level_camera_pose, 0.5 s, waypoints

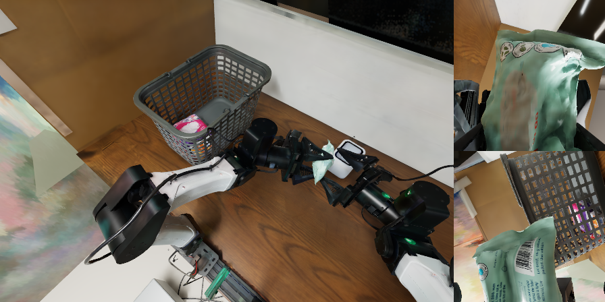R 268 481 280, -54 12 84, -18 95 -25, 97. L 235 465 273, 99 9 -14, 12 -96 24, 58. Camera 755, 0 83 56, 100 0 0
R567620320446512584482595475097 L559616318599509486512404524058

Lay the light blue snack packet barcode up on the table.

R565617325448510584483596478097 L559615319599508486511403523053
